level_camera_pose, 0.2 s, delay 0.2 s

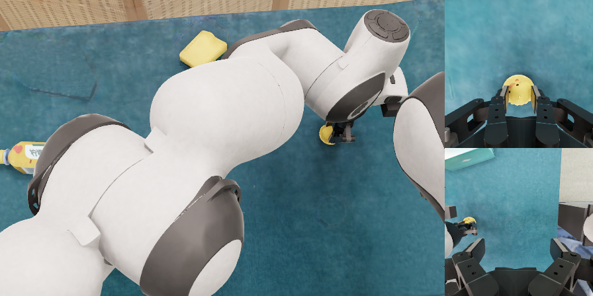R 282 573 238, 1 100 -1, 5 -1 -100, 85. L 237 830 422, -1 100 -1, 5 -1 -100, 30. Camera 873, 0 91 41, 100 0 0
R571643309501600499505499400085 L559707355499600499505499400030

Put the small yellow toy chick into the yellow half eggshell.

L560708356500600500504500400000
